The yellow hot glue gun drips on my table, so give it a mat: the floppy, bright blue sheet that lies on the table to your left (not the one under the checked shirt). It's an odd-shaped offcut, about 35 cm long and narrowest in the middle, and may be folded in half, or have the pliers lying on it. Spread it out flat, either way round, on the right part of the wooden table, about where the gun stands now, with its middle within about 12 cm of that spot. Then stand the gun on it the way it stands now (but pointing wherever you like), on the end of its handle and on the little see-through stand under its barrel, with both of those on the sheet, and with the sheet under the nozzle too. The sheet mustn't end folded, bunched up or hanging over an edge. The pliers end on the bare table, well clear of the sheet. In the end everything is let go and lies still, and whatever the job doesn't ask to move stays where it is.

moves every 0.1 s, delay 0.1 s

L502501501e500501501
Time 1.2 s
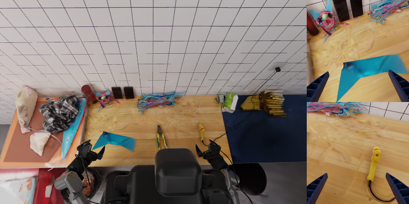C565 R591796304476557579595496531102e597732186 L407772297527559576593503465102e428748196

L507504505500502499500e500503504
L516508511501505497500e499507509
L524512516501507496500e499510514
L532515521501509496500e500513519
L541517525502512496500e500515524
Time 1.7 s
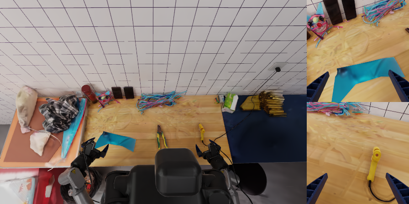C565 R591796304476557579595496531102e597732186 L416777304536557574590500456102e428751202

L550517528502515495500e501517528
L559517529502517495500e501517533
L567515530503520495500e503517536
L576513528503522496500e504516540
L582510525504524498500e506514542
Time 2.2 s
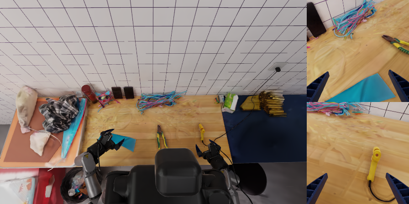C565 R591796304476557579595496531102e597732186 L447785319562551560571497429102e429759218

L588508519505527499500e508512545
L590507513505528501500e509510547
L592506505506530503500e511506549
L590505497507532505500e512503550
L585506489508532508500e514500550
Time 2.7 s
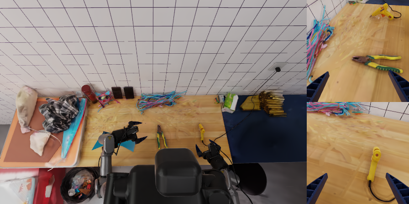C565 R591796304476557579595496531102e597732186 L493789324583550526525508404102e433763242

L578508482509532510500e516496548
L569511476510533512500e517493547
L557515474511533514500e517489546
L546519473512532515500e517486543
L533523475513531516500e517484539
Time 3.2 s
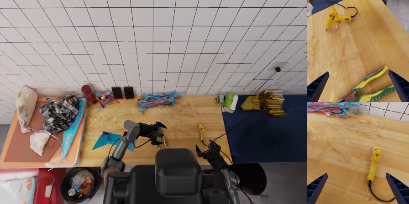C565 R591796304476557579595496531102e597732186 L525796313573568490464525410102e441759265

L521525478514530518500e518483536
L510526484514528519500e517481533
L501526490514526518500e516480530
L492525497514524518500e515480526
L486523503514522518500e514480523
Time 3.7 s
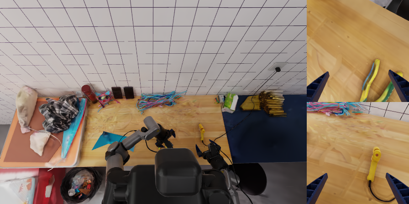C565 R591796304476557579595496531102e597732186 L529810306538591482419523447102e449750282

L483519508513519518500e514481520
L480516512512517517500e512482517
L480512515511515514500e510484514
L481508515510512512500e508487511
L484505514508509510500e507489509
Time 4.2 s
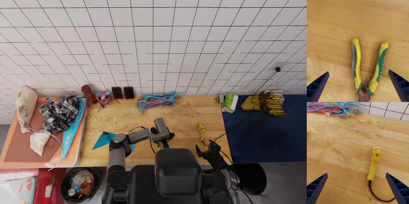C565 R591796304476557579595496531102e597732186 L520817312508600495403506477102e454742290

L488504511505506508500e505491506
L492502507503504505500e504495504
L497501503e501498501
L499501501
hold
